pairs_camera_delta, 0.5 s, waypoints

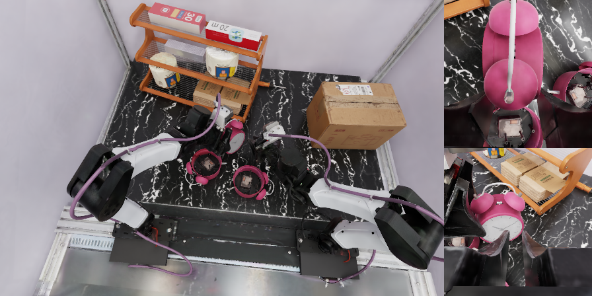R 104 -30 819, -49 -71 51, 87 -45 21, 16. L 3 -20 889, 64 -9 76, 67 55 -50, 57. Camera 882, 1 -45 -89

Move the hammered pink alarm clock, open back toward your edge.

R: position x=+29 y=+26 z=+10 rotation rx=-14.5 ry=+6.5 rz=-1.9 | L: position x=-39 y=-56 z=-44 rotation rx=+5.5 ry=-1.2 rz=-18.1 grip=-40
